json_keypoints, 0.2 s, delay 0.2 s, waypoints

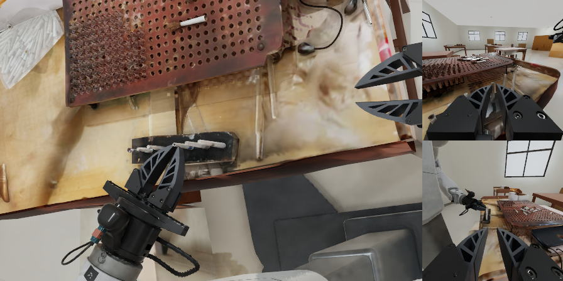R 225 -146 141, 12 97 -21, 99 -12 -1, 17. L 219 152 64, 82 -54 -21, -55 -84 0, 17. Camera 110 -236 709, 16 45 -88, -13 -88 -47
{"right": {"points": [210.7, -262.1, 166.3, 206.5, -143.3, 141.3, 243.6, -148.0, 141.1]}, "left": {"points": [120.8, 215.9, 89.4, 208.7, 136.0, 64.4, 229.2, 167.3, 64.3]}}

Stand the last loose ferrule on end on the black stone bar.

{"right": {"points": [211.2, -262.4, 166.5, 206.0, -143.6, 141.1, 244.5, -148.3, 140.9]}, "left": {"points": [103.2, 227.8, 103.3, 191.3, 148.0, 78.4, 212.0, 179.8, 78.3]}}
